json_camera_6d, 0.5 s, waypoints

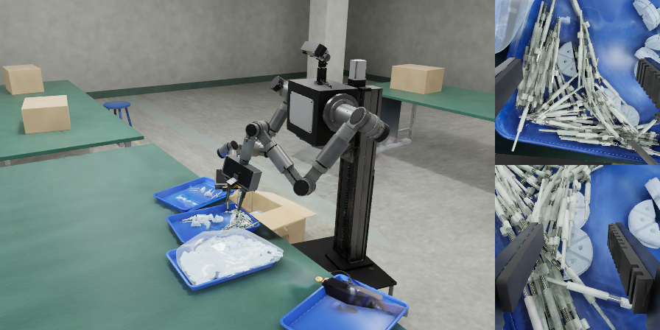R -61 179 1893, 1 87 -50, -100 1 0, 36. L -57 150 1737, -24 90 35, -69 -42 60, 64. Camera 864, 0 -94 -34
{"right": {"position": [-0.061, 0.179, 1.893], "rotation": [-0.005, -0.499, -0.867, -1.000, 0.014, -0.002], "gripper": 0.036}, "left": {"position": [-0.057, 0.150, 1.737], "rotation": [-0.683, 0.094, -0.724, -0.688, -0.415, 0.595], "gripper": 0.064}}

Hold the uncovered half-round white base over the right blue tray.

{"right": {"position": [-0.069, 0.199, 1.898], "rotation": [0.010, -0.497, -0.868, -1.000, 0.017, -0.021], "gripper": 0.015}, "left": {"position": [-0.057, 0.150, 1.737], "rotation": [-0.684, 0.096, -0.723, -0.688, -0.415, 0.595], "gripper": 0.064}}
